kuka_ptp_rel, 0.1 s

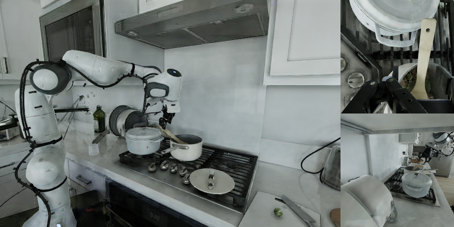R joints -8 -6 -4 -111 33 108 42, 566 3 249, 19 52 -84, 86 32 39, 55. Camera 69 -796 477, 54 83 -17, 84 -55 0

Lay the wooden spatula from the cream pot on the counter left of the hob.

PTP_REL {A1 -0.08, A2 0.05, A3 0.00, A4 0.03, A5 0.11, A6 0.06, A7 -0.03}
